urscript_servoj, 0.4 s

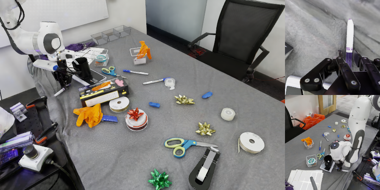R joints -3 25 23 -150 -34 158 24, 314 161 19, -17 -11 -98, -45 89 -2, 30. Camera 269 -722 611, 40 62 -67, 81 -58 -6
servoj([-0.0457, 0.4343, 0.3938, -2.6133, -0.5908, 2.7628, 0.4173])
rq_move(168)

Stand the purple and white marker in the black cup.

servoj([-0.0370, 0.4439, 0.3790, -2.6219, -0.6073, 2.8135, 0.4309])
